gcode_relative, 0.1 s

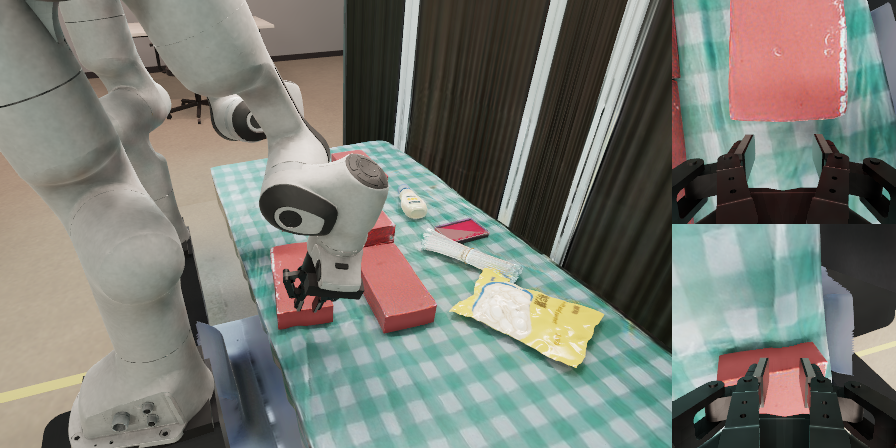R 265 -197 89, -21 29 -93, -95 17 26, 25. L 315 85 90, -5 -26 -97, -98 18 0, 45. Camera 98 -792 654, 30 79 -53, 94 -35 0

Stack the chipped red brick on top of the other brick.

T1 G91 G1 X-0.1 Y0.4 Z-8.4 A0.0 B0.0 C0.0 S25.3
T2 G91 G1 X0.2 Y-0.2 Z-8.2
